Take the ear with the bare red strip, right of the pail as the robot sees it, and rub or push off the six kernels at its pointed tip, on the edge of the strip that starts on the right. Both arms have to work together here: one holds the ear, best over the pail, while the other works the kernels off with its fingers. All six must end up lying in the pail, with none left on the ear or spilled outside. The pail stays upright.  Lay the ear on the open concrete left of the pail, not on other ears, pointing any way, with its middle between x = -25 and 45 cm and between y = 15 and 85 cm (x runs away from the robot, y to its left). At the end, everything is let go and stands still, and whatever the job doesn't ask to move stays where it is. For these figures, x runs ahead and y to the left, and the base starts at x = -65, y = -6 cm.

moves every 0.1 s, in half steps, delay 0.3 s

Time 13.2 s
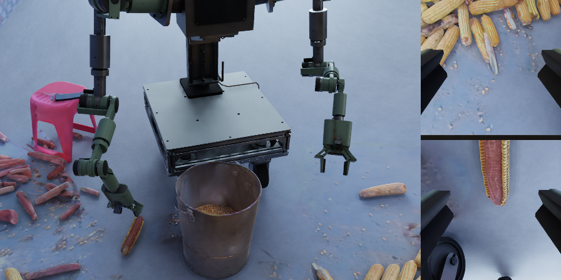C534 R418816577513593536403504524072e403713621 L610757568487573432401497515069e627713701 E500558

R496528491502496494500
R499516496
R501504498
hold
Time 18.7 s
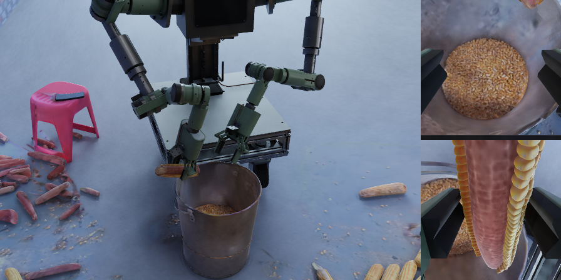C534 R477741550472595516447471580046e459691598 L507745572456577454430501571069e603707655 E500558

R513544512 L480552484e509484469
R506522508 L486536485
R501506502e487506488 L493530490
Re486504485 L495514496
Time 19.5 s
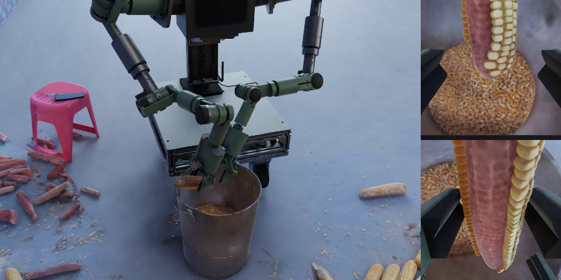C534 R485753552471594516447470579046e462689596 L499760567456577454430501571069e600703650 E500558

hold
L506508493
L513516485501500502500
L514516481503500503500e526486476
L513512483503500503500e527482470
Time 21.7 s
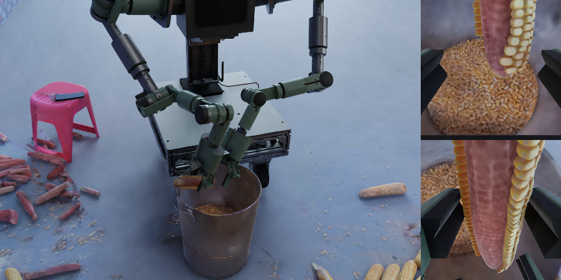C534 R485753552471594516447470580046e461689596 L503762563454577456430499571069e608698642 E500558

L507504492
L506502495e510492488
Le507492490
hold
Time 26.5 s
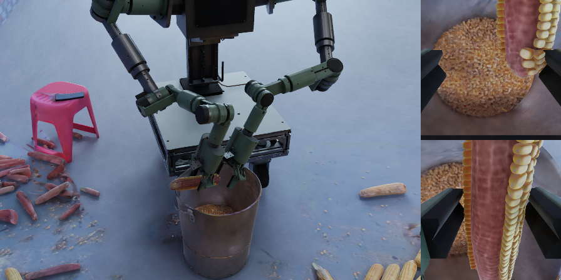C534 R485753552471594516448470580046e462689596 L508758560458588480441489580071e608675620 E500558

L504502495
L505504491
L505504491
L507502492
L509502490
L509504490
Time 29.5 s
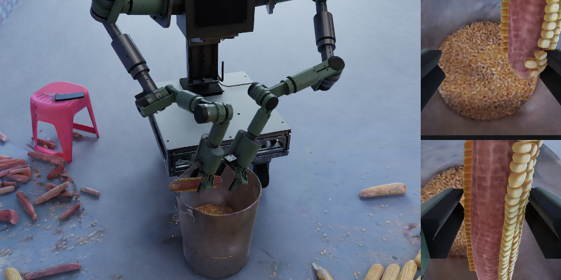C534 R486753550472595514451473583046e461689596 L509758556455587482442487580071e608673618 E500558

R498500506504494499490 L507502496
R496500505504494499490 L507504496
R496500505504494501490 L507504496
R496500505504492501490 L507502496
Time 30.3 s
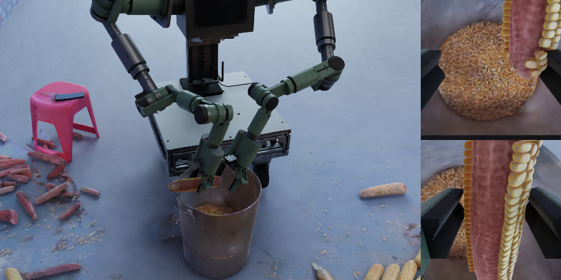C534 R485753550472595514451473583046e461688595 L509757556455587481442487580072e608673618 E500558

R496500505502494499490 L507502496
R496500505502494499490 L507502496
R498500508504494501490 L507504496
R498500508504494501490 L507504496
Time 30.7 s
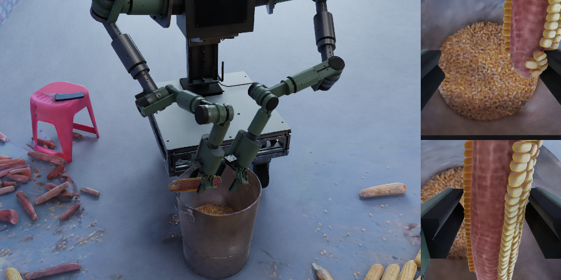C534 R485753550472595514451473583046e461688595 L509757555455587481442487580072e608673618 E500558

R498500506504494499490 L507504498
R496500505504494499490 L507504498
R496500505504494499490 L507504496
R498500506504494499490 L507502496
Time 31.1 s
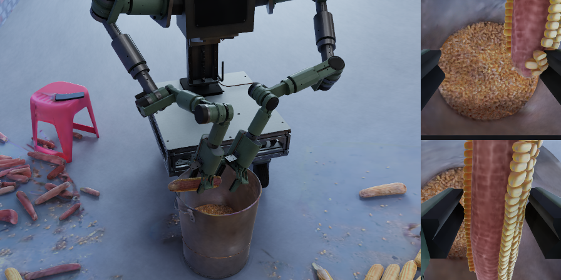C534 R485753550471595514451473583046e461689596 L509757555455587481441487580072e608673618 E500558

R498500506504494501490 L507504496
R498500506504494501490 L507504496
R498500506502494499490 L507504496
R496500505502494499490 L507504496
R496500505504494501490 L507502498
R498500506504494501490 L507502498
R498500506504494499490 L507504496
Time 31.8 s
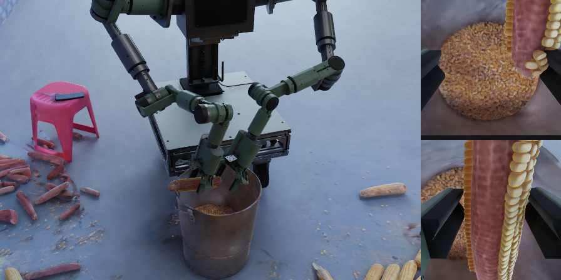C534 R485753550472595514451473583046e461689596 L509757555455587481441487580072e608673618 E500558

R498500506504494499490 L506504495
R497500503504494501490 L506502495
R498500506504494499490 L507504496
R498500506502494499490 L507504498
R496500505502494501490 L507502498
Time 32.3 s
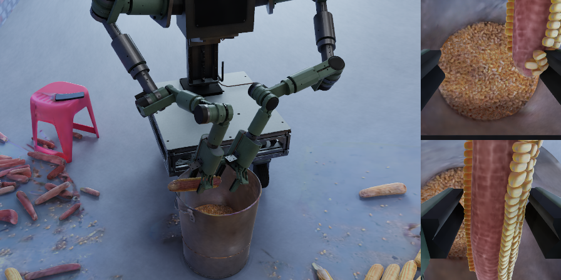C534 R485753550471595514451473583046e461689596 L509757555455587481441487580072e608673618 E500558

R498500506504494501490 L507504496
R498500506504494499490 L507504496
R498500506504494499490 L506502495
R498500506504494499490 L506504495
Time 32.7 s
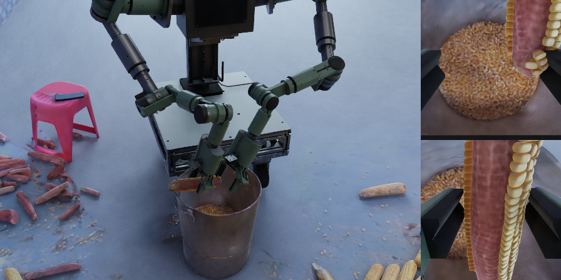C534 R485753550471595514451473583046e461689596 L509757555455588481442487580072e608673618 E500558

R498500506504494499490 L507504498
R498500506502494501490 L507502498
R498500506502494501490 L507502496
R496500505504496499490 L507504496
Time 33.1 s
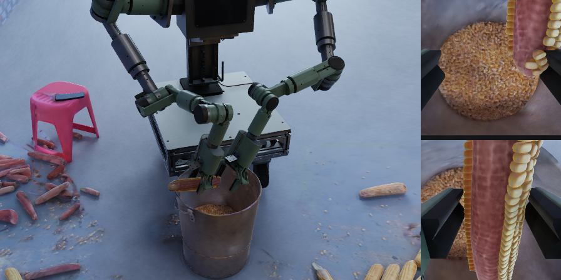C534 R485753550471595514451473583046e461689596 L509758555455587481442487580072e608673618 E500558

R497500503504496499490 L505504497
R498502506504494501490 L506504495
R498500506504494501490 L507504496
R498500506502494499490 L507502498
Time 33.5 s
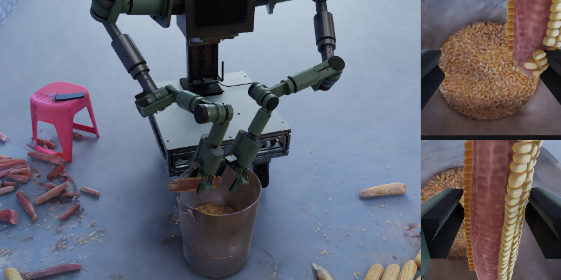C534 R485753550471595514451473583046e461689596 L509757555455587481442487580072e608673618 E500558

R498500506502494499490 L507502496
R497500503504496501490 L507504496
R498500506504496501490 L505504497
R498500506504494499490 L505502497
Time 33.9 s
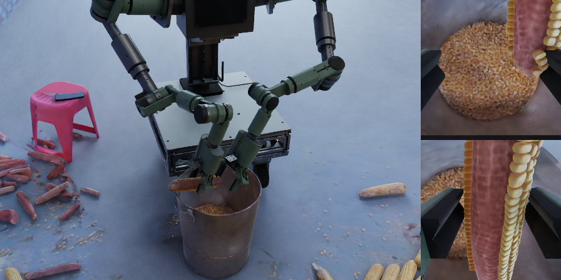C534 R485753550471595514451473583046e461689596 L509758555455588481442487580072e608673618 E500558

R496500505502494499490 L507502496
R499500504502494501490 L507504496
R499500504504494501490 L510502493
R498500506504496499490 L514502489
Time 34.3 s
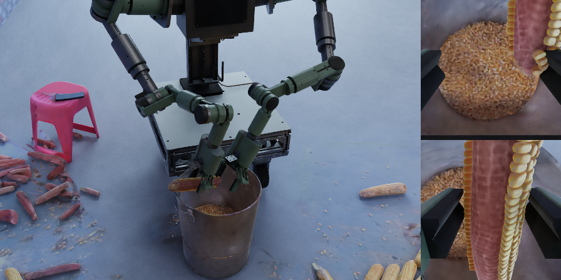C534 R485753550471595514451473583046e461688596 L509758555455588481441487580072e608673618 E500558

R498500506504496499490 L514502487
R496500505504494499490 L512502487
R498500506502492499490 L512502489
L503500497
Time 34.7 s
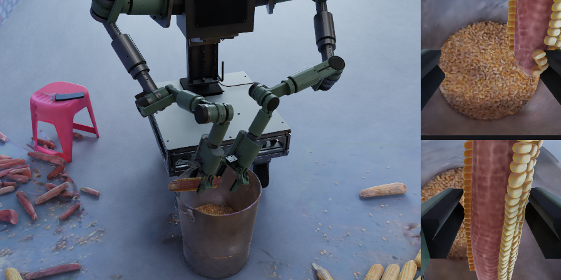C534 R485753550471595514452473583046e461689596 L510758554455588482442487580072e609672618 E500558

hold
hold
hold
hold
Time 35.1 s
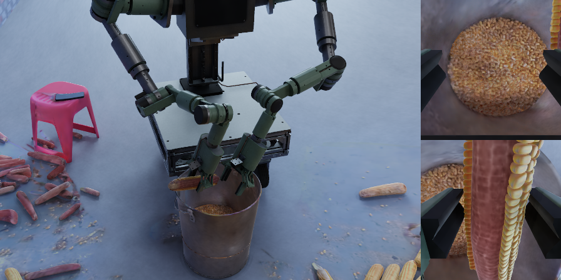C534 R484753552471594516448470580047e461689596 L514758551458588480441489580071e609672617 E500558

hold
hold
hold
R500502500497498497490 L503488505
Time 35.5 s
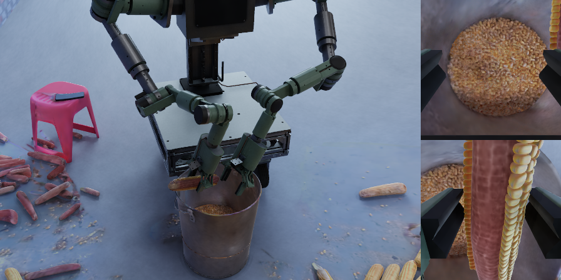C534 R484753552471594516448470580047e461690597 L514758551458588480441489580071e610672617 E500558

R501502498492496493490 L504476509
R500504500488496492490 L494466519492500506500
R500504500488496490490e466534515 L486460525486498513500
R500504500488494490490e460532509 L478472527479496517500
R498502499488494490490 L471484527475496520500
R498502499488494490490 L463490527474498519500
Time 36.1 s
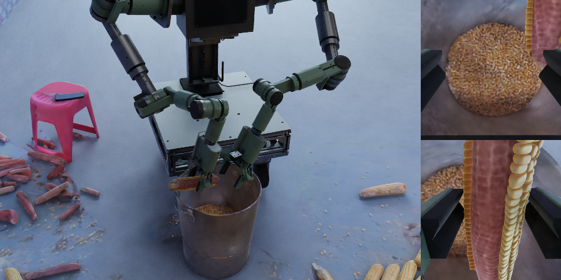C534 R486753552476597508443480580047e458694601 L512751556454585476441491580071e616675620 E500558

R500502500488494490490 L462496524475494520500
R500502500488494490490e464526510 L458518507483496514500
R500504500488494490490e459524505 L455538491491500508500
R498504499490494491490 L459532482
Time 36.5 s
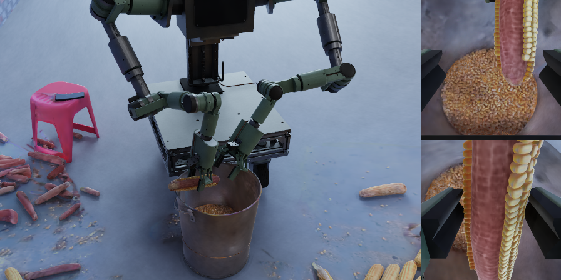C534 R485753552483598499440490579047e451700604 L505748561443571458438497579071e621685629 E500558

R498502499490494493490 L470530483
R500500500493498496490 L479524486
Re480506490 L484516491
Re483504487 L491508495500500500460
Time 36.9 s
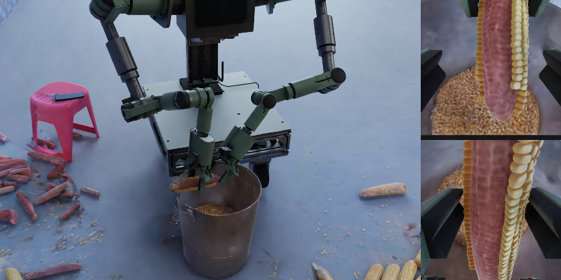C534 R486754551489599490436501577047e445704606 L498755557441567455438498578071e615692635 E500558

L498502499500500500460
L500502500500500500460
L501502498500500500460
L501502498500500500460
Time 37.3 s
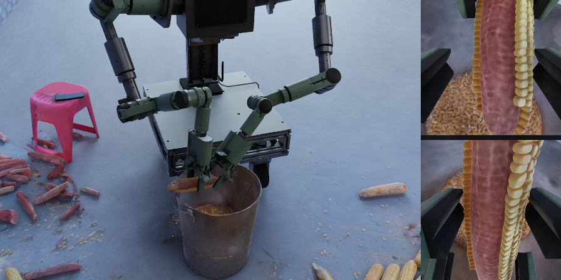C534 R484754550489599489437502578047e442705606 L494756557440566456439498579046e612692634 E500558

L502502499500498500460
hold
hold
hold
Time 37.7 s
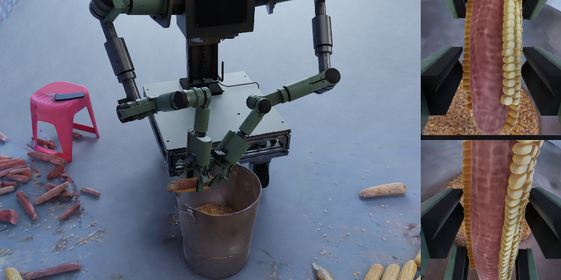C534 R484754550489599489437502578046e442705605 L494756557440566455439498579046e611692634 E500558

hold
L500502500501500498514
L502502499500500500509
L502502499500500500508
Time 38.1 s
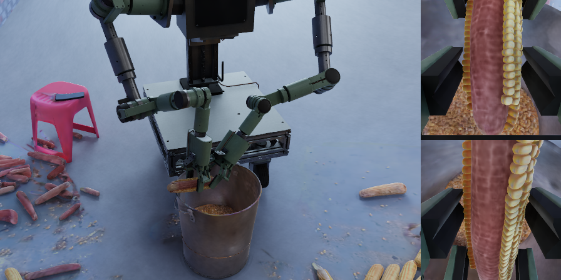C534 R484754550489599489437502578046e442705606 L494756557440566455439498579046e611692634 E500558

hold
hold
hold
hold
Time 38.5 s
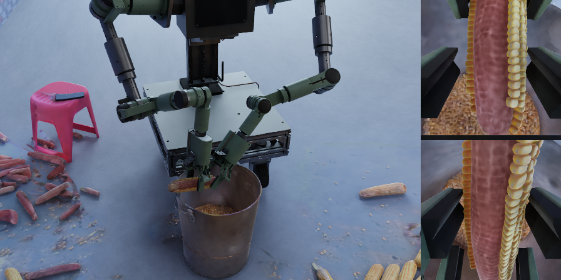C534 R485754551489599489437502577046e442705606 L494756557440567455439498579052e611692634 E500558

L495508496
L490514493
L493508496500500500460
L498502499500500500460
L502502501500500500460
L502502501500500500460
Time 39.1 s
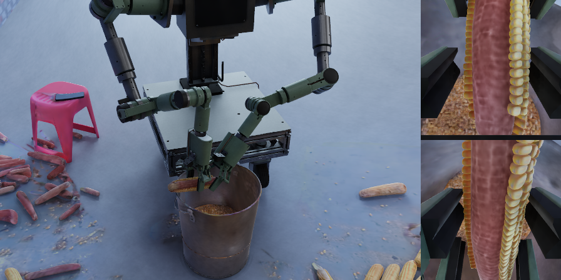C534 R485754550489599489437502578046e442705606 L492758556440567456439498579046e610692634 E500558

L501502498500500500460
hold
hold
hold
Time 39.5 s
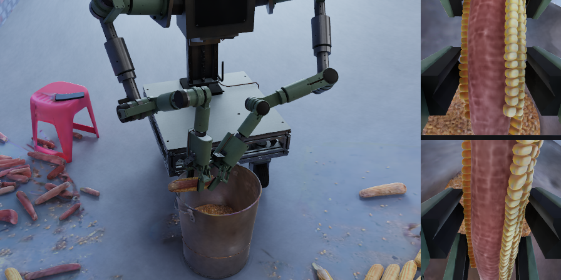C534 R485754550489599489437502578046e442705606 L492758556440566456439498579046e609692634 E500558

hold
R500502500500498500524
R500502500500498500524
R500500500500500500523
R499500498498502499510
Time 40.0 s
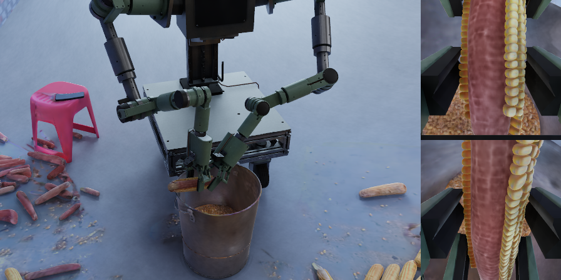C534 R485754550489599489437502578047e442705606 L492758556440566456439498579046e609692634 E500558

hold
hold
hold
R500478500
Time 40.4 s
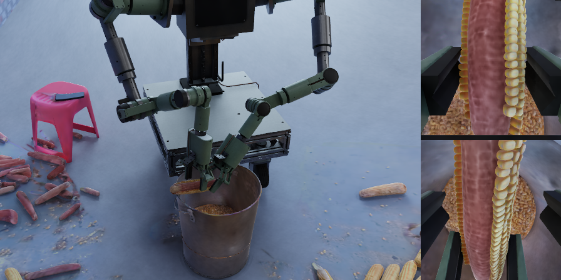C534 R485753551490599489436502577069e442705605 L494759555441567455438498579046e610692634 E500558

R502456501
R500428500
R500404500
R500396494496500499500e516466444 L521484508503500497490
R496398491492500500500e514464444 L541470518504498495490
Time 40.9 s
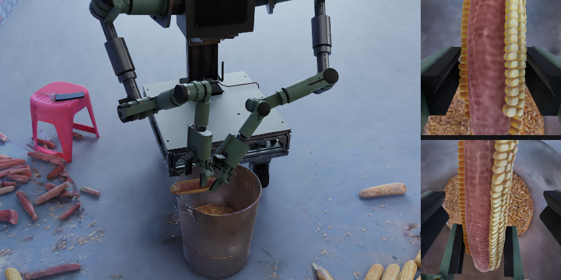C534 R485745552490599489436502577069e444702602 L494759555441567455438498579046e611691634 E500558

R488416478481500501500 L567450528504498493490
R483438472473500498500 L592438535505498491490e588476492
R485458479477500500500 L603442539507496490490
R488472484483500501500 L610452538507496490490
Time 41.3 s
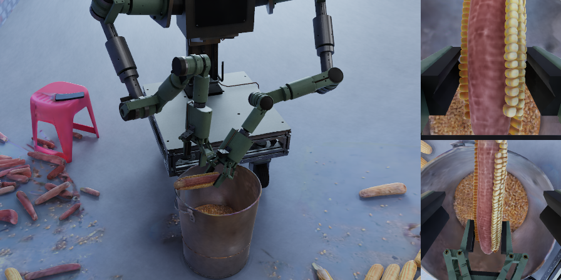C534 R485723549491598482436508576069e447697593 L501752560443570457438498578046e618689633 E500558

R494486492492500500500 L615470542505496489490
L616484546505496489490
L617494549507496492490e585496546
L618502547507496492490e584500556
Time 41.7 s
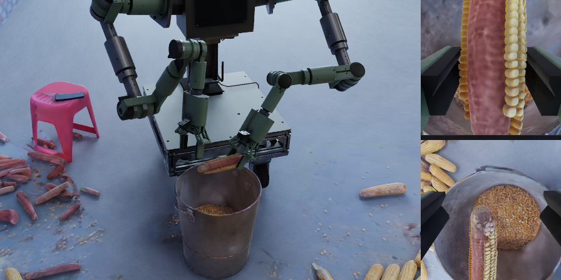C534 R482717546490595470436517574069e445696591 L524741569450576459436499577046e637685635 E500558

L619508549507498492490
L619506549505498491490
L621508548505496491490
L620510547507496492490
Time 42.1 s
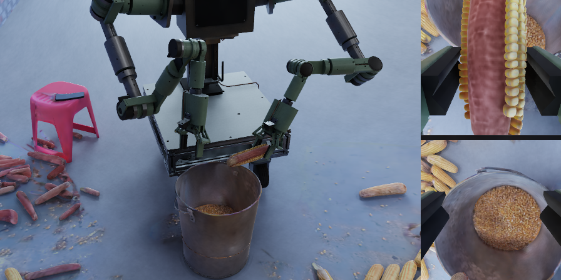C534 R482717546490595470436517574069e445696591 L548740579455581461434500575046e656682644 E500558

L617518549507496490490e571482579
L615528550505498491490e562486587
L609548548506498493490
L606566545507496492490
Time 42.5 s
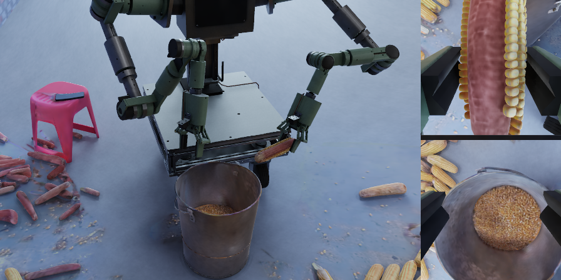C534 R482717546490595470436517574069e445696591 L574741590462585464433501574046e673676658 E500558

L587584536504496493490
L572600533504498495490e511512568
L553612526e494530555
L535622523505498497490
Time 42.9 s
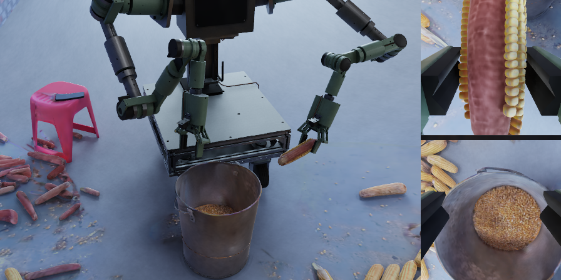C534 R482717546490595470436517574069e445696591 L594754599466588466431502573046e682674674 E500558

L519624514
L508624507
L503626505
L499626502
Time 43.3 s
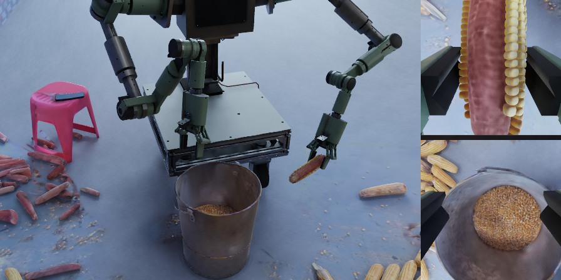C534 R482717546490595470435517574069e445696591 L603779603469589468431502572046e681679683 E500558

L499624502
L498624501e439554495
L498624501e433554487
L497624503
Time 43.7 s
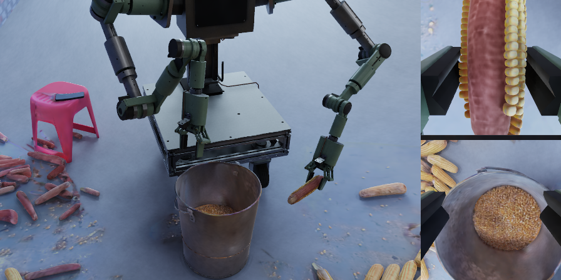C534 R482717546490595470435517574069e445696591 L604805603469589467431503572046e671689682 E500558

L498608499
L494592498
L499568498
L501548498
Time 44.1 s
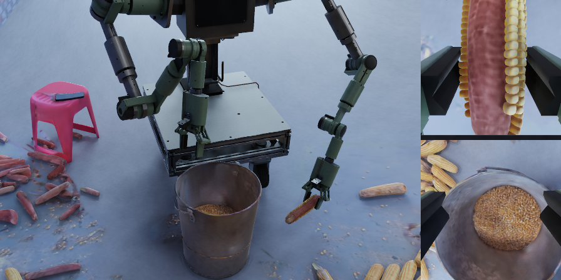C534 R482717546490595470435517574069e445696591 L605832604469590468431502573046e658698677 E500558

L499532498
L500522500
L500514500
L501510498
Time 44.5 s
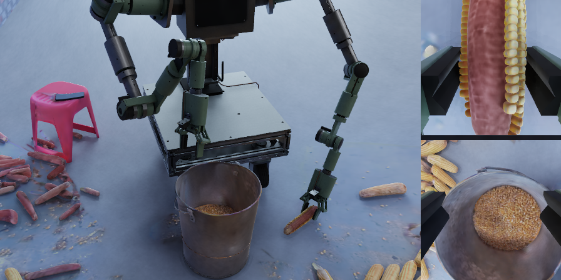C534 R482717546490595470435517574069e445696591 L604843603469590468431502573046e649700667 E500558

L501506498
hold
hold
hold
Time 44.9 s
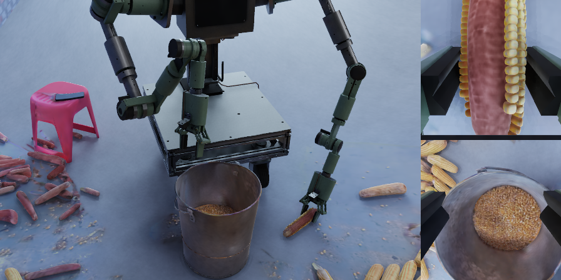C534 R482717546490595470435517574069e445696591 L604845603469589468431502573045e647700663 E500558

hold
L500502500500500500522
L499502502500500500522
L498500499500500500521
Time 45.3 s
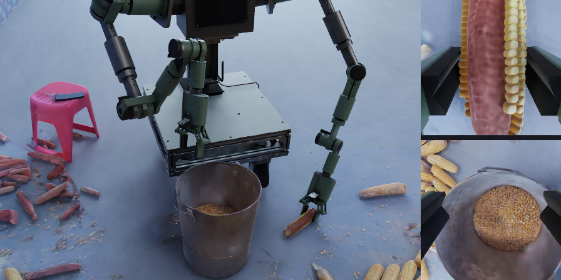C534 R482717546490595470435517574069e445696591 L604845603469589468431502573045e646700663 E500558

L500500500500500500509
hold
hold
hold
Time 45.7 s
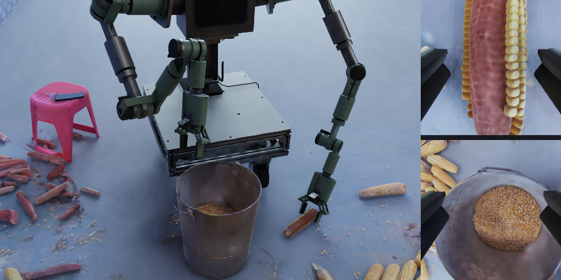C534 R482717546490595470435517574069e445696591 L603844602468589467431502572066e648700664 E500558

L508480509
L516460515
L525432522
L528410531
L524414524
L515428519
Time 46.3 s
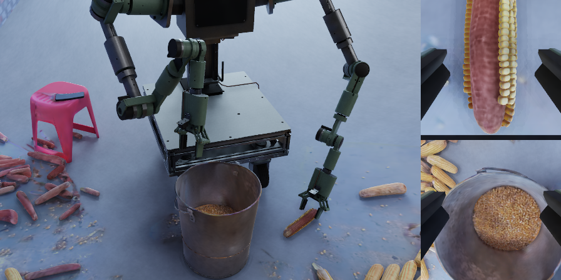C534 R481717546490595470436517575069e445696591 L604836605467589468432502573066e655699674 E500558

L516448511
L508460507
L503480503
L504496501
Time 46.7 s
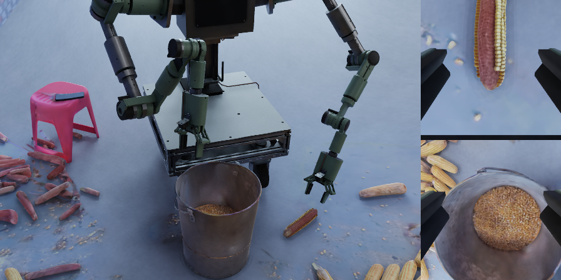C534 R482717546490595470436517575069e445696591 L608819609467589468432502573066e666695687 E500558

hold
hold
hold
hold
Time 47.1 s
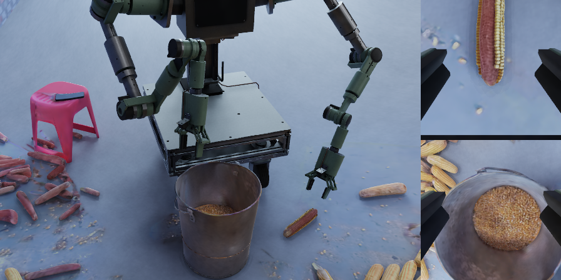C534 R482717546490595470436517575069e445696591 L609817609468589468432502573066e668693689 E500558

hold
hold
hold
hold
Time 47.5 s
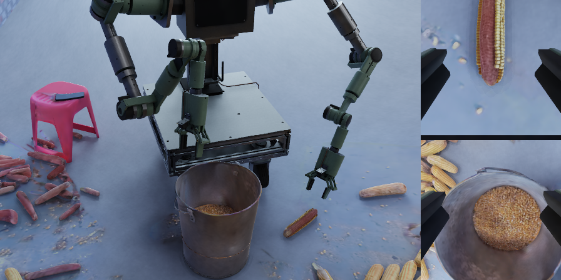C534 R482717546490595470436517575069e445696591 L609817609468589468431502573066e668693689 E500558

hold
hold
hold
hold
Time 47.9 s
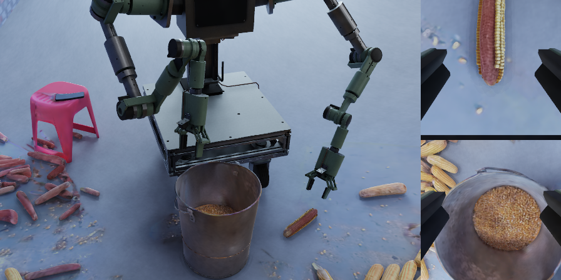C534 R482717546490595470436517575069e445696591 L609817609468589468431502573066e668693689 E500558

done
